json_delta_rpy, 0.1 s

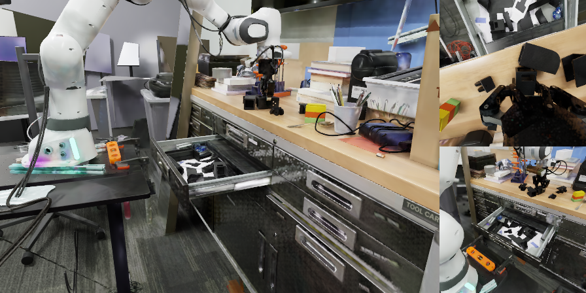R 712 29 26, 0 -1 -100, 23 97 -1, 45. Camera 135 -1100 257, 30 90 -31, 95 -32 0

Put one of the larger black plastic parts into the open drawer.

{"arm": {"position": {"x": -0.5, "y": -0.4, "z": 14.1}, "rotation": {"roll": 0.1, "pitch": -0.2, "yaw": 0.2}, "grip": 0.05}}
